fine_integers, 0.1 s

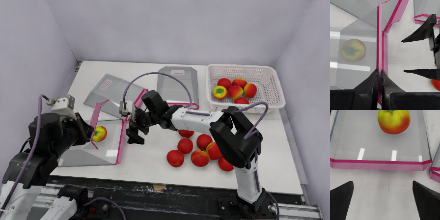R 277 140 103, -3 87 -49, 100 3 -1, 88. L 219 252 233, 86 -14 -50, -1 -97 26, 3. Camera -129 -27 838, 57 3 -82, 1 -100 -3
27665,14007,10314,-15549,-15908,-9011,8842,21922,25192,23282,25262,1782,14265,329

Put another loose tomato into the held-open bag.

24907,10304,11040,-14976,-17338,-8110,8826,21922,25192,23280,25263,1782,14264,0
